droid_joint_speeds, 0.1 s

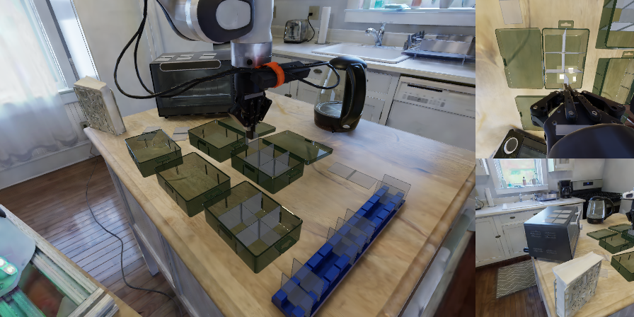R joints -40 19 11 -118 -6 136 -95, 509 -283 91, -2 0 -100, -95 32 2, 2. Camera 9 -560 384, 71 45 -54, 52 -85 -4

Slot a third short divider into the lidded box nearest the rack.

[0.00, 0.02, 0.00, 0.00, -0.01, 0.02, 0.00, 1.00]
